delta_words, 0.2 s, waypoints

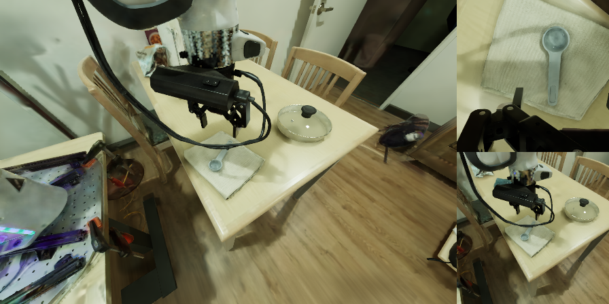R -23 265 283, 2 100 0, -91 2 41, 87. Camera 405, 0 78 62, 100 0 0

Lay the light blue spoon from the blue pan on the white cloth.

R right 1 down 1 away 3 tipaway 1 ccw 1 tipleft 1
